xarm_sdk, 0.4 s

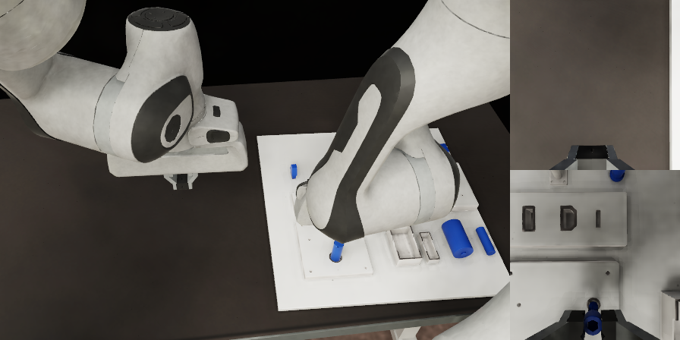R 348 -214 45, 0 0 -100, -5 -100 0, 11. L 409 56 129, 0 0 -100, -6 -100 0, 0. Camera -98 27 708, 66 -11 -74, -14 -99 2
right.set_servo_cartesian([347.8, -213.6, 44.9, -179.8, 0.0, -3.1])
right.set_gripper_position(125)
left.set_servo_cartesian([409.1, 56.4, 128.6, 179.8, -0.3, -3.3])
left.set_gripper_position(0)

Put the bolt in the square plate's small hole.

right.set_servo_cartesian([347.8, -214.1, 42.2, -179.8, 0.0, -3.0])
right.set_gripper_position(0)
left.set_servo_cartesian([409.1, 56.5, 128.6, 179.8, -0.3, -3.3])
